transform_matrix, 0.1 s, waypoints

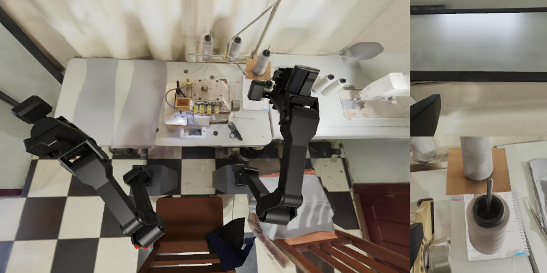R 317 -280 305, 75 -12 -65, -15 -99 0, 86. L 187 443 351, 54 83 -11, 21 -1 98, 71. Camera -3 -11 812, 26 -5 -96, 0 -100 5
right matrix: 0.642 -0.152 0.751 0.317 -0.096 -0.988 -0.118 -0.280 0.761 0.004 -0.649 0.305; gripper: 0.086
left matrix: -0.814 0.207 0.543 0.187 0.553 -0.010 0.833 0.443 0.178 0.978 -0.107 0.351; gripper: 0.071

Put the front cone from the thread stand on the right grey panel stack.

right matrix: 0.644 -0.151 0.750 0.332 -0.097 -0.989 -0.116 -0.283 0.758 0.002 -0.652 0.289
left matrix: -0.816 0.207 0.539 0.186 0.549 -0.009 0.836 0.444 0.178 0.978 -0.106 0.350
